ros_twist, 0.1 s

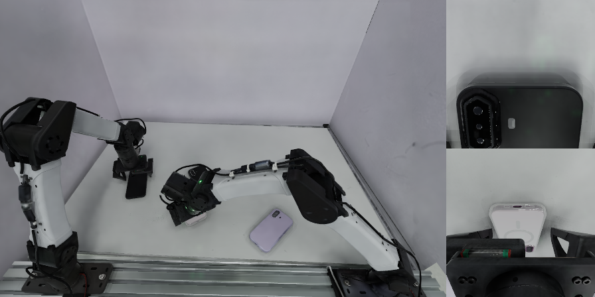R 224 119 20, 43 26 -87, -52 86 0, 98. L 371 349 15, 16 5 -99, 21 -98 -1, 94. Camera -198 11 652, 76 0 -65, 1 -100 2

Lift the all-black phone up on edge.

right_twist: {linear: {x: -0.001, y: -0.004, z: 0.117}, angular: {x: 0.00, y: 0.00, z: 0.00}}
right_gripper: {position: 0.099}
left_twist: {linear: {x: 0.003, y: -0.002, z: -0.002}, angular: {x: 0.00, y: 0.00, z: 0.00}}
left_gripper: {position: 0.094}
